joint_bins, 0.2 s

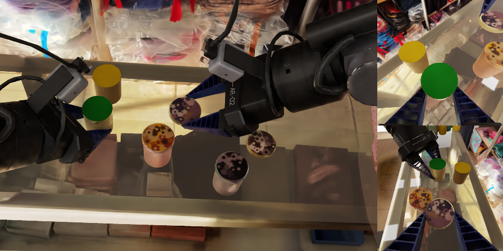R joints -71 -39 54 -98 -85 49 -108, 394 131 85, 10 80 -59, 99 -12 0, 48. L joints 1 64 7 -108 98 55 137, 405 272 33, 51 -61 -60, -77 -64 0, 42. Camera -1 203 738, 49 -9 -87, -5 -100 8

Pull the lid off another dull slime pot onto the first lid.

160 100 118 105 126 122 114 13 128 126 126 129 127 127 129 0
